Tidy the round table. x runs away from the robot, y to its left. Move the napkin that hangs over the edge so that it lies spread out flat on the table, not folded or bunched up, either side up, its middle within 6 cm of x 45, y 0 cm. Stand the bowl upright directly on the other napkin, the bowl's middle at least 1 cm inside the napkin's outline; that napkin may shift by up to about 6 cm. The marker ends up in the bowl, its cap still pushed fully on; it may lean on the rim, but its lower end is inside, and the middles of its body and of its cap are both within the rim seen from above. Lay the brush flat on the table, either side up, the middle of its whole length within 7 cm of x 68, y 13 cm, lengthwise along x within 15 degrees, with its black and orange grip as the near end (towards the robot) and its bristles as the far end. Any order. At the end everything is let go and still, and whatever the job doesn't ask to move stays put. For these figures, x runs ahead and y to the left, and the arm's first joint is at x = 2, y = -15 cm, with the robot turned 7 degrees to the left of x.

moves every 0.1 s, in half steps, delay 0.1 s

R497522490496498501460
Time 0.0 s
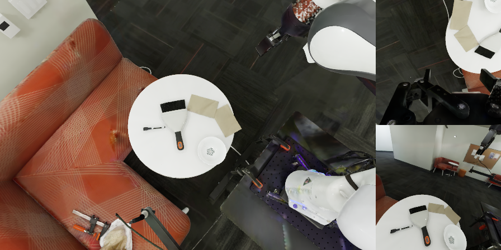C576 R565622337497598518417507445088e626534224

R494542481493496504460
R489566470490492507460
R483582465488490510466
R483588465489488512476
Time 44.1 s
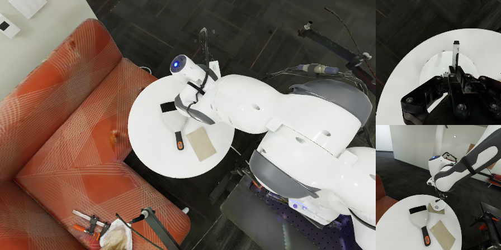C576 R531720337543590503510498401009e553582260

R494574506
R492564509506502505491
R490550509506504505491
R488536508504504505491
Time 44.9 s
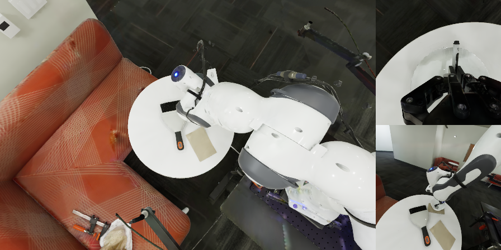C576 R532734336545589503512497401009e550592263

R489528505504506507491
R489526505504504507491
R489520505504504505491
R492514507504506505491
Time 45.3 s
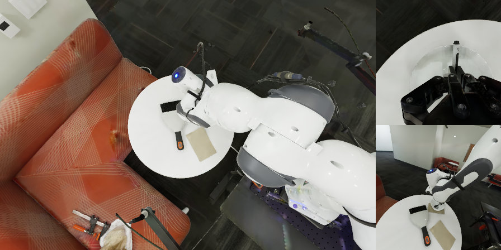C576 R532736336544590503513497401009e550593264

R492510507504506505491
R492508507504506505491
R493506504504506505491
R492506502504506505491
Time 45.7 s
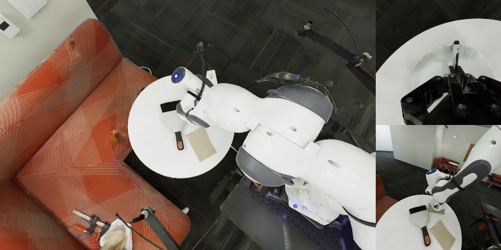C576 R531737337544590503512498401009e549594264

R494506502504504505491
R494506502
R498504501
hold
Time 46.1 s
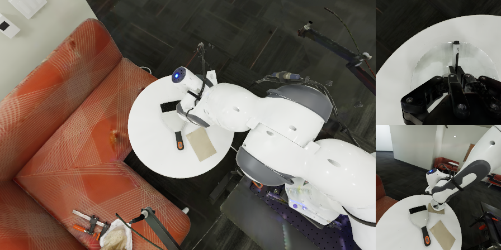C576 R530738337542590504510499401009e550594264

hold
hold
R502498499500500500524
R504498499500500500524
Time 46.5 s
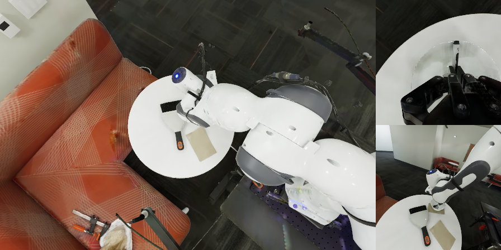C576 R530738337542591504510500401010e550595264

R504498499500500500523
R503498497500500500513
hold
hold
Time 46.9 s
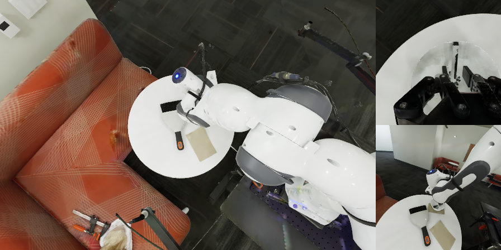C576 R530738337542591504510500401034e550594264

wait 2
R499496498
R499496498
R499496498
R499496498
R489474497500504500500
R478452496501506502500
R460422485503514503500
R449398472503522503500
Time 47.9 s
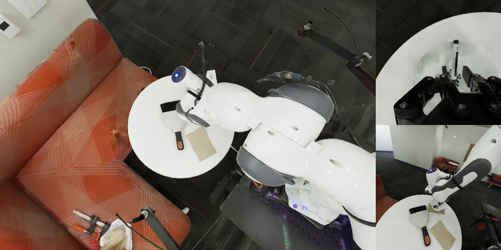C576 R527734338540591505508502400034e550591263

R451408457504534505500
R461428447504542507500
R472454442504548507500
R479474439506550506500
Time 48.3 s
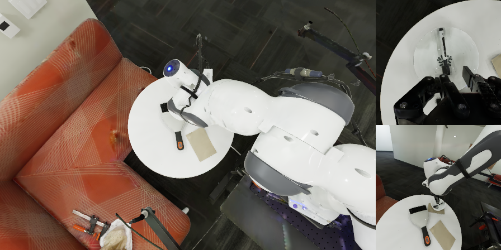C576 R517723332534594501489505401034e551584260

R478484436506552506500
R475486434508552506500
R470486436509552508500
R468488439509552510500
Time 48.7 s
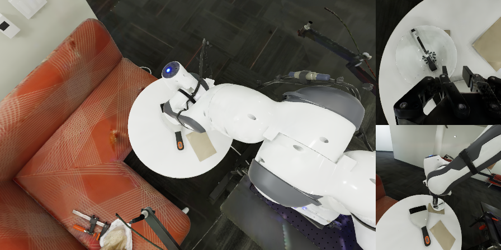C576 R512722322529596495462507408034e551580256

R467490441512552511500
R468492443512550511500
R467496441512550511500
R467498441510550512500
